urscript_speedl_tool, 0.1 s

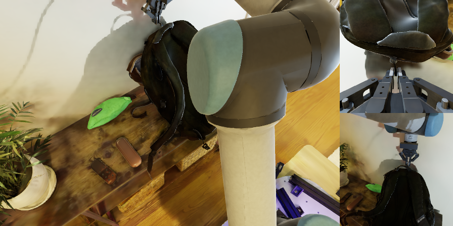R -49 568 711, -7 99 8, -64 1 -77, 6. Camera 1226, 0 87 49, 100 0 0

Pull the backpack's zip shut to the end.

speedl(in_tool([0.000, -0.008, -0.001, -0.01, 0.03, 0.05]), a=5)
rq_move(255)
